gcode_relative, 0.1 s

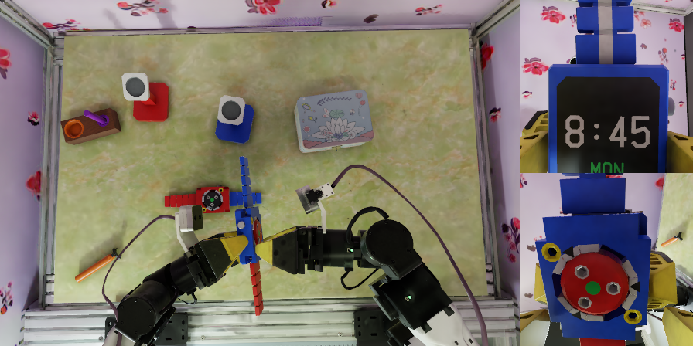R 238 13 324, 4 99 -16, 0 -16 -99, 72. L 252 41 324, 48 -85 22, -3 24 97, 66. Camera 307 20 862, 9 0 -100, -2 -100 0

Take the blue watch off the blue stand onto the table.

T1 G91 G1 X0.3 Y0.1 Z-1.2 A-0.1 B0.1 C0.1 S92.9
T2 G91 G1 X1.5 Y0.7 Z0.0 A0.0 B0.0 C0.0 S51.9
